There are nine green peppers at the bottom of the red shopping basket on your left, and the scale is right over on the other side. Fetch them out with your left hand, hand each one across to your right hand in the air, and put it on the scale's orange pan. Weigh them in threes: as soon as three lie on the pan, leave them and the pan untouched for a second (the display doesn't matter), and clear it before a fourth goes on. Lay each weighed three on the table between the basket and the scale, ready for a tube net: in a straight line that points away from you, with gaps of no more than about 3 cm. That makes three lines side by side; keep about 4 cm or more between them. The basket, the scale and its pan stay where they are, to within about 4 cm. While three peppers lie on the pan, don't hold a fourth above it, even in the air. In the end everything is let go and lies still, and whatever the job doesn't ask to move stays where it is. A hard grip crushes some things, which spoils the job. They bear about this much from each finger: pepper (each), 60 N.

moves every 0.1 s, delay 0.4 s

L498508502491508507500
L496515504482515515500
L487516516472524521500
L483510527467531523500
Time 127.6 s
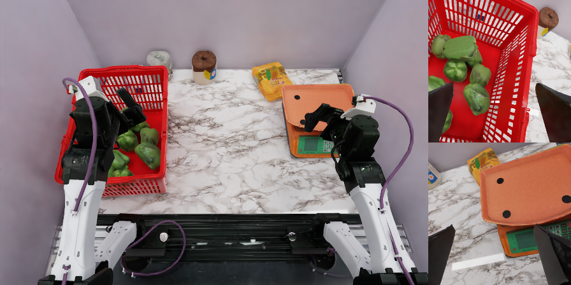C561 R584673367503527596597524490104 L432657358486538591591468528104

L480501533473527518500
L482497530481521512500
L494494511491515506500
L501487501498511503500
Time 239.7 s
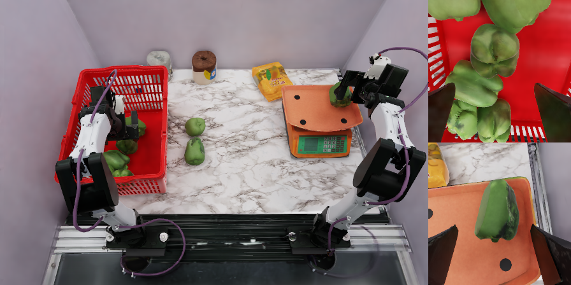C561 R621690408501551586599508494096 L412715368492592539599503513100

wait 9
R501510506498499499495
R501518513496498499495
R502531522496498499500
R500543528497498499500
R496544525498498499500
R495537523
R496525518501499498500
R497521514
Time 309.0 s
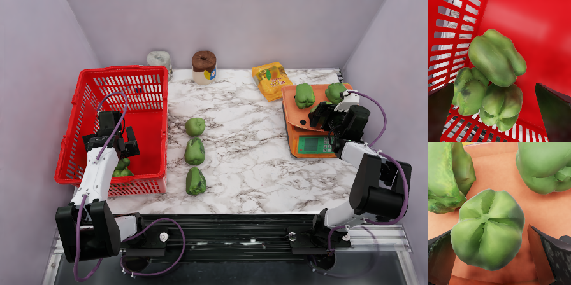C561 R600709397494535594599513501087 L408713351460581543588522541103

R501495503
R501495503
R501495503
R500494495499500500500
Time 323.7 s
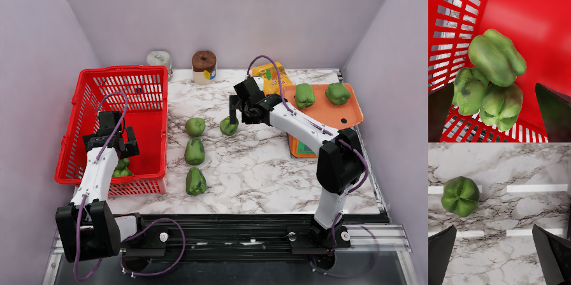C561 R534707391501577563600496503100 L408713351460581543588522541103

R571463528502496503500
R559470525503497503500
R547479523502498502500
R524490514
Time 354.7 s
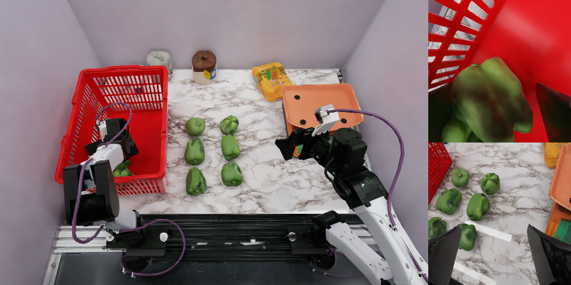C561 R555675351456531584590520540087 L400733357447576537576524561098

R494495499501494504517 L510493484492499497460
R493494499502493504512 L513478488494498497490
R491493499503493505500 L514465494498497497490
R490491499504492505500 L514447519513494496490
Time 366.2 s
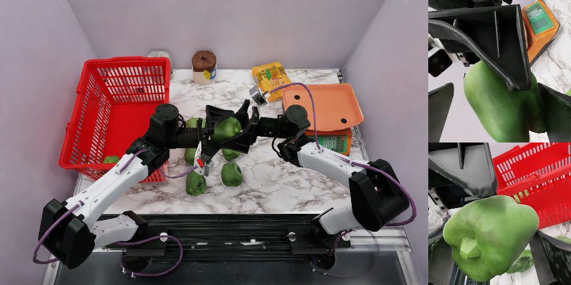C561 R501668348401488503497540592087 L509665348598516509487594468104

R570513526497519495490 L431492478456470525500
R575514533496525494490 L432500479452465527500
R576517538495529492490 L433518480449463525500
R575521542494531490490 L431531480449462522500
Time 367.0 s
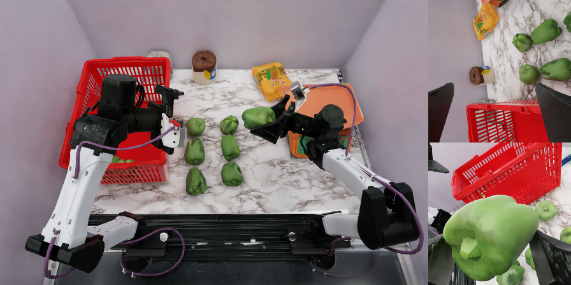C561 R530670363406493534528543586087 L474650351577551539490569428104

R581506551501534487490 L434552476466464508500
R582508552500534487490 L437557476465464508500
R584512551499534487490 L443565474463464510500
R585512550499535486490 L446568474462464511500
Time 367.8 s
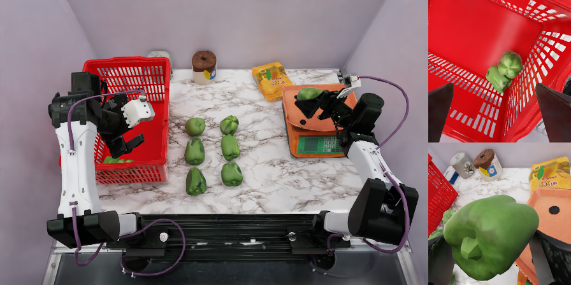C561 R577679392450512586582539542086 L430675348528589535547519414104

R572521542503533487490 L482566467469483508500
R561525539505528488490 L493555461473489503500
R539526528507517490490 L501531467482494500500
R522523520508508492490 L504514471488497499500
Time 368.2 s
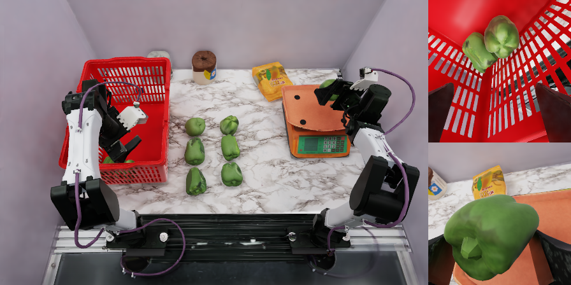C561 R600686406483521596595531510086 L417695346509599512569503427103

R511512512508503493490 L505506473489498498500
R506513505506501494490 L506505473489498498500
R503518500502500496490 L506504473489498497500
R502523498499500497490 L506504473489498497500
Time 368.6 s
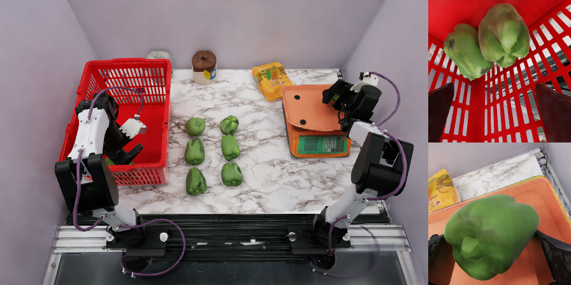C561 R615702415508527596596525485085 L412711343502600496576495435103

R502523496497500497490 L506503474489499497500
R501522495496500498490 L507502475490499497500
R501522494495500498490 L506501477490500497500
R501522494495500498490 L506499481492500498500
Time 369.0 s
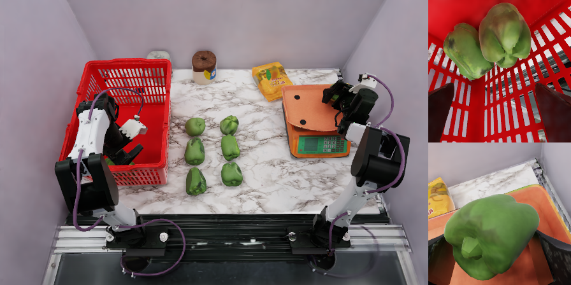C561 R617703418510520598596523486085 L412711343502600495577496436103

R501522494495500498490 L504497486494500498500
R501522494495500498490 L503497491496500499500
R501521494494500499490 L502497493
R501520495494500500490 L502498494
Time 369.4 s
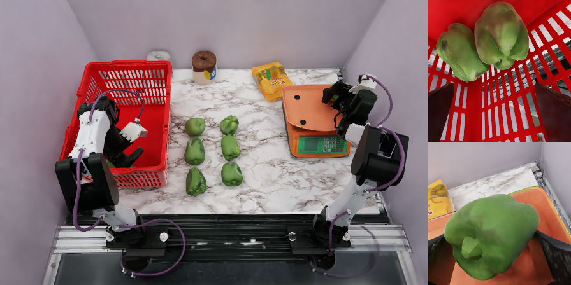C561 R617703419510518598596523486085 L413713340503600491577492437103

R501520495493500500490 L502498496
R501519495493501501490 L501498498
R500519495493501502490
R500518495493501502490
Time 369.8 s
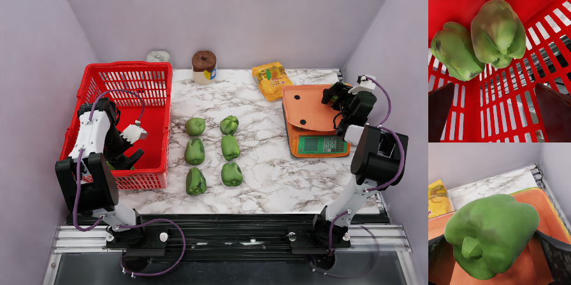C561 R617704419510516598597521487085 L413713338504599487577489437103

R500518495494501502490
R500518495494501503490 L500499502
R500517495494501503490 L500499502
R500517496494501503490
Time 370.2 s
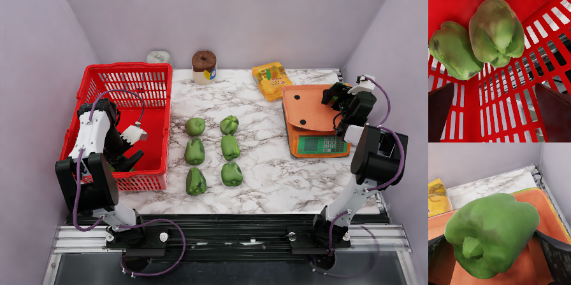C561 R617704419510516598597519487084 L414712336504599485577487437103

R501517496494501503490 L500500502
R500516496494501503490 L500500502
R500516496494501503490 L500500502
R500516496494501503490 L500500502
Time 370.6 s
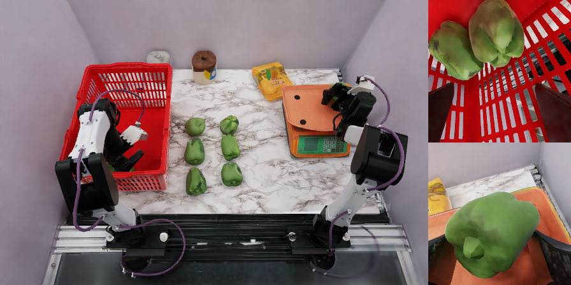C561 R617704418510516598597519487083 L414712336504599485577487437103

R500516496494501503490 L500500502
R500516496494501503490 L499500502
R501516496494501503490 L499500502
R500516496494501503490 L499500502
R500516496494501503490 L500500502
R500516496494501503514 L503498503502486506500
R500515496494501503512 L506495504503471513500
R500515496494501503521 L512491508507454521500
R501501499499501502511 L516489514511443527500
R500499492497501503508 L517489521516437531500
R499497484494500504500 L516491526520434534500
R499481470494500504500 L512498530524434534500
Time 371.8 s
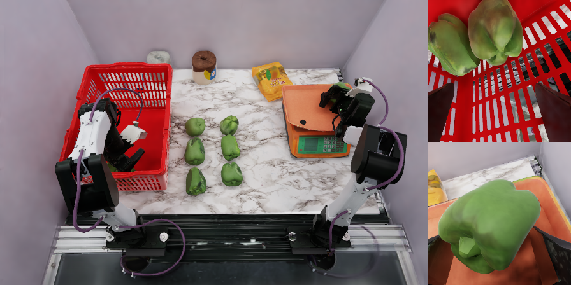C561 R617708418510520597597518486094 L415711335501599485586491449103

R500464457495500504500 L509507531527436533500
R505451456500501503500 L499526527525444528500
R511439465506503500500 L491542524524451525500
R507447483509501499500 L482554516517470517500
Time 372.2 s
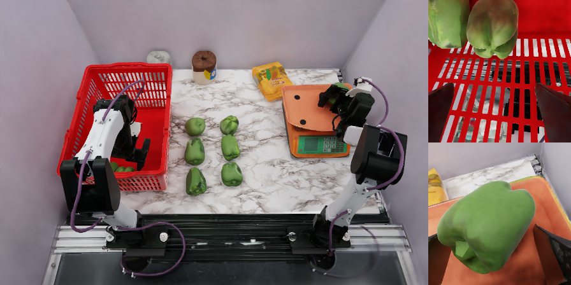C561 R616708417509522597597518487102 L422708336482597486598518500103

R499457496510498499500 L478558513511486510500
R495466503510497499500 L478550514509496506500
R495467505510497498500 L479543514508499505500
R496464507512497498500 L484534510505501504500
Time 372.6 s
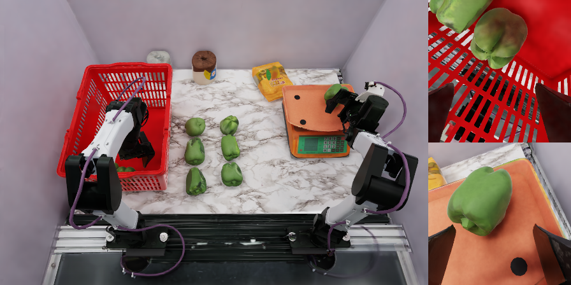C561 R619701403512531594596520481102 L424714337464592486578538550103

R497462507513497497500 L486529507503502504500
R497462507513497497500 L488523504501501503500
R499464507512498497500 L489519501500501503500
R500472507510499497500 L490515501499501503500
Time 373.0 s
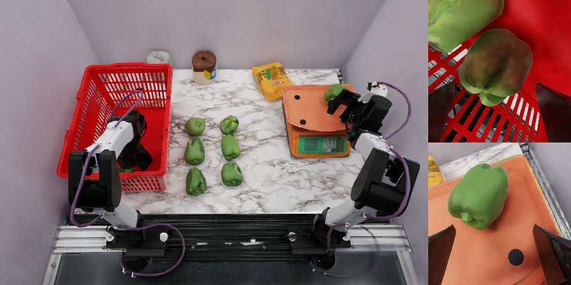C561 R619701401512533593596521480102 L419727336461591487571539559103

R502483506507500498500 L492512501499502503500
R502491505504500499500 L493510501498502503500
R502495503 L493509501498502503500
R501499502 L493509501499502503500
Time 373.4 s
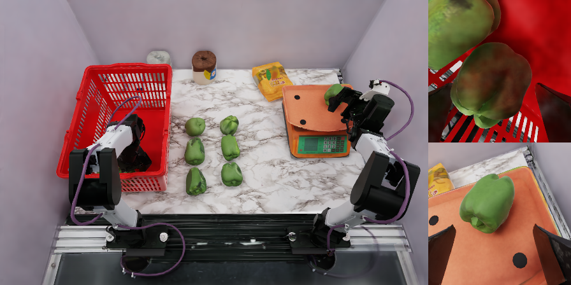C561 R618695401510527596596521484102 L417731336461591488570538561103

R501501502 L493508501499502503500
R501501501 L494507501499501503500
R502502501 L496504501
R501503500 L497502501
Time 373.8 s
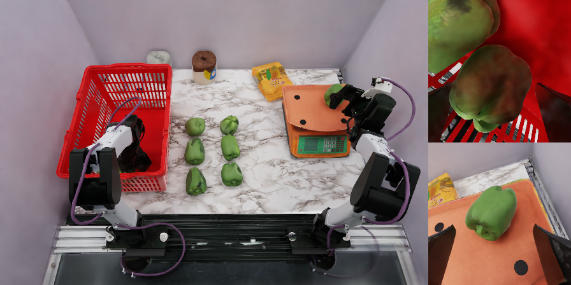C561 R618692402510522597597521485102 L417732336461591488570538560103

R500504500 L497501501
R500505500 L498501501
R501505500
R501504500
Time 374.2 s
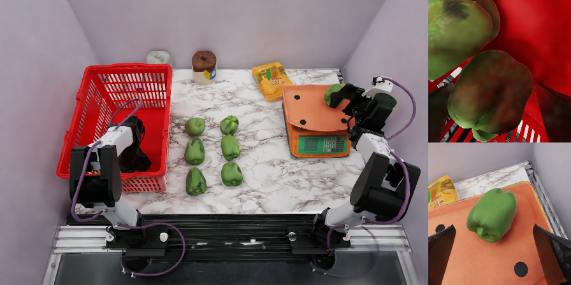C561 R618690403510521597597521486102 L416734336460591487570540559103

R500503500
hold
hold
R493501495499497501500 L500500501501500500460
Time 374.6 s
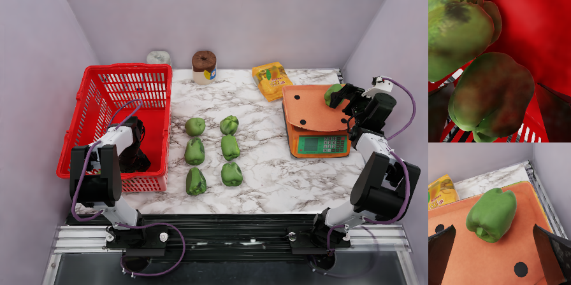C561 R618691403510521597597521485102 L416734336459590487570541559103

R485500491498493502500 L500500501501500500460
R473497483498488504500 L501499502501501500460
R462493475498484505500 L501499502501501500460
R453489467499481506500 L503490498498500499460
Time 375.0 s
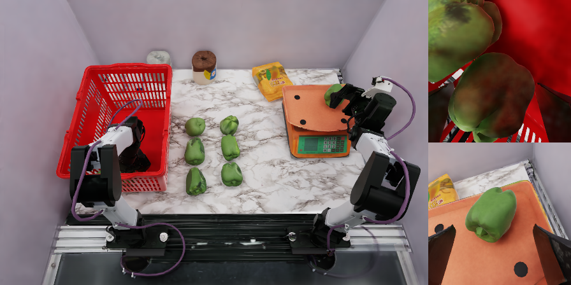C561 R618691403510522597597521485102 L416734336458590487570541559098

R447491461499478508500 L504480494495500499460
R444497459497477509500 L510459498497500496490
R443500459496476509500 L515439503499500493490
R443501459495476509500 L525421510508500485490
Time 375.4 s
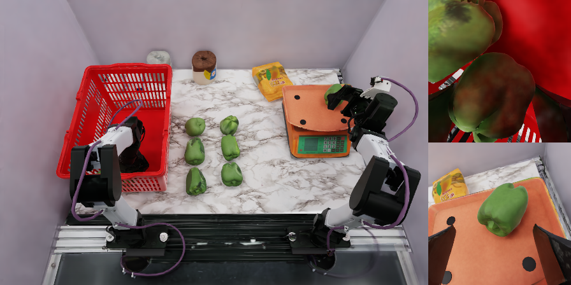C561 R613689400501522598597523494102 L415734336458590487570541559089

R442500458495476509500 L533410514518500477490
R441500458495476509500 L539406512523501471490
R442501457495476509500 L541405510524502468490
R443501458495477509500 L544408509524504466490
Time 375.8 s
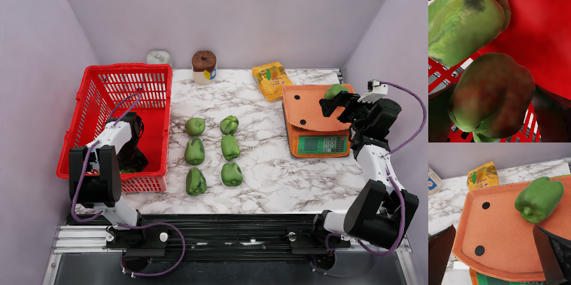C561 R600682390481519596595528513102 L416726336461591484571541558089

R444502458494477509500 L547410510524506464490
R445502459494477509500 L555412512524508462490
R446501459494477508500 L562412514525508461490
R447502460494478508500 L573418517524510461490
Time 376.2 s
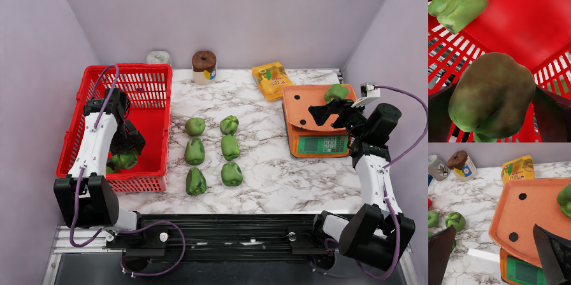C561 R585676380461516591589532533102 L424699342481598507576510565089

R447502461494478507500 L581424519521511460490
R448502462494478507500 L593435522518512460490
R449502464494478507500 L600441526516512459490
R449502467494478506500 L606449527515511456490
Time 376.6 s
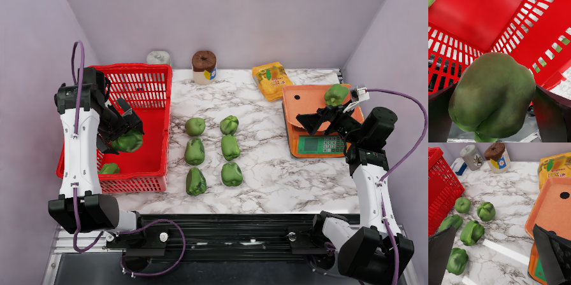C561 R571671370442512581578536551102 L435675347509595529575474560089

R449501469495479506500 L608450530516509453490
R449499472496480505500 L607460526514508448490
R449496475498481504500 L605463520514508445490
R453497482499485503500 L597469510512508444490
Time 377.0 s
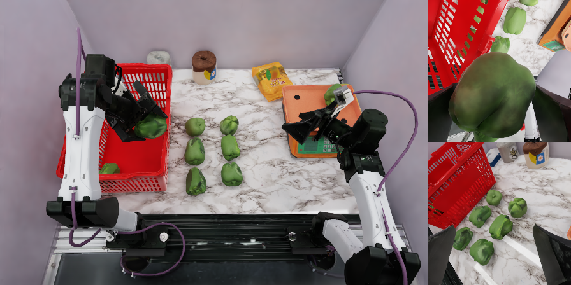C561 R555666361426508566564539566102 L458662352540584538569446548089

R457497489500488503500 L592470505511510444490
R467497497500493502500 L580486497506511452490
R475497501500496501500 L570503489501512461490
R486496503 L552494487502512469490
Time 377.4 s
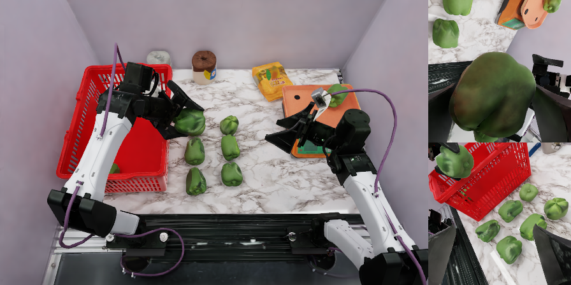C561 R538665351412506547545544578102 L485666358567565536547425547089

R494495502 L535478490505510476490
R498497502 L519456499511507481490
R499497501 L513448499514507483490
R499497501 L509455496512507486490
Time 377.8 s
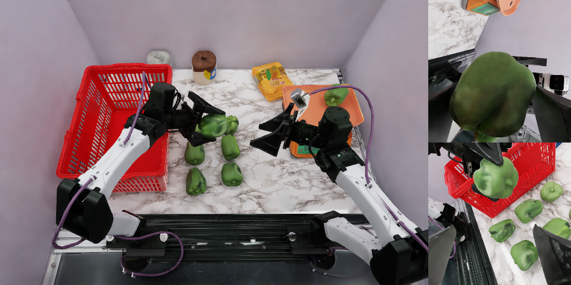C561 R527666349407507536535547581102 L503677358582546533526418551089

R499498500 L508460494511507488490
R499498500 L507462493510507489490
L507465494510507491490
L505469494509506492490
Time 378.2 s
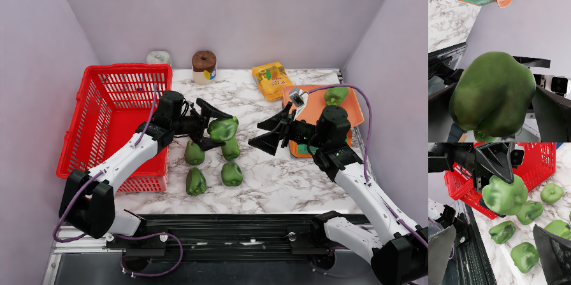C561 R527666350407506537535547581102 L508679359586539532519417552089

L504474496508504494490
L503479498507502496490
L502488500504501498490
L501497501
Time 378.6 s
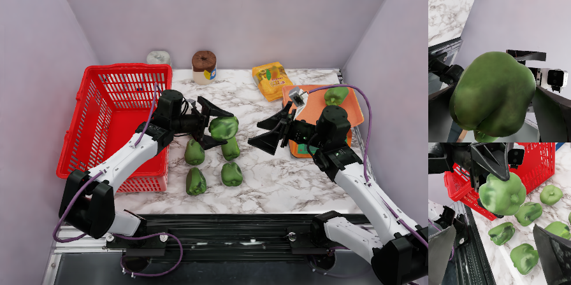C561 R526665350407506537536546581102 L509675358589534529516415550089

L501504501
L500507501
L500507501
L500507501
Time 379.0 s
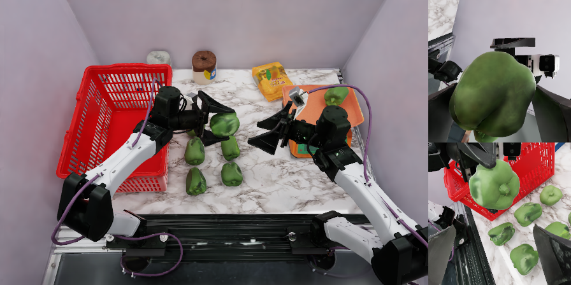C561 R526665350407506537536546581102 L510668357592526529512410543089

L500506501
L500506501
L500506501
L500506502
L500505502
L500504502
L500504502
L500503502
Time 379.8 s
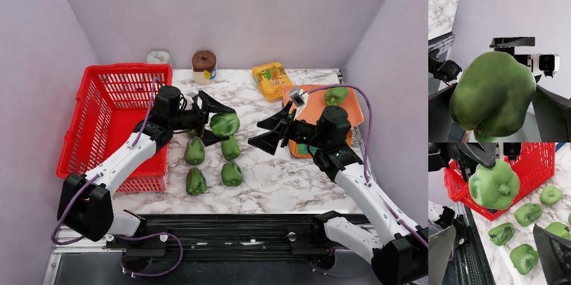C561 R526665350407505537536545582102 L510668357592527528513411543089

L500502501
hold
hold
hold
